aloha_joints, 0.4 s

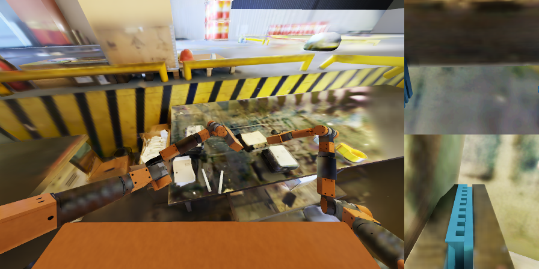R joints 133 -63 -83 -80 43 94 -25, 610 -434 151, 57 30 -76, 39 -92 -8, 0. L joints -139 -118 144 -51 -37 56 16, 568 -238 154, 20 -68 -71, -96 -28 0, 64. Torso joints 137. Base. Camera 59 -1 704, 74 1 -67, 0 -100 -2
[-2.421, -2.063, 2.514, -0.886, -0.651, 0.983, 0.284, 0.73, 2.317, -1.096, -1.442, -1.404, 0.756, 1.643, -0.443, 0.00, 0.137, 0.000, 0.000, 0.000]

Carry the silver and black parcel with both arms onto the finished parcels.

[-2.422, -2.064, 2.514, -0.886, -0.650, 0.984, 0.283, 0.73, 2.318, -1.096, -1.442, -1.403, 0.756, 1.643, -0.444, 0.00, 0.137, 0.002, -0.008, -0.037]
